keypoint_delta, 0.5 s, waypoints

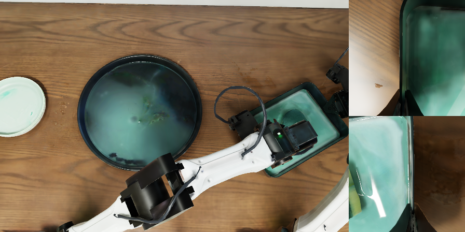R 439 836 338, -33 94 8, 85 25 46, 3. L 209 833 220, 2 96 29, 87 -16 47, 3. Camera 901, 1 94 35, 100 -1 0

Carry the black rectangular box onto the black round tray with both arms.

R496471505510503511502499508 L497479503502498504509498509
